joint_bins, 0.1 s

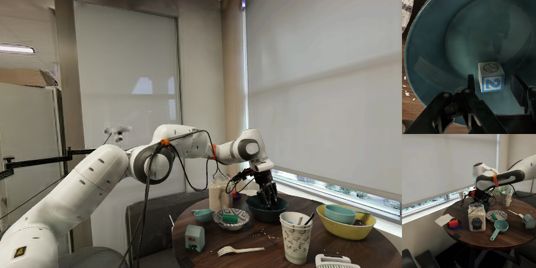R joints 10 46 -6 -57 -11 108 79, 792 27 48, 12 -23 -97, 94 35 4, 49. Camera 167 -568 416, 45 89 -5, 89 -45 -4

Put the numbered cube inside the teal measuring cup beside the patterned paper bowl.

128 129 128 128 128 129 128 139
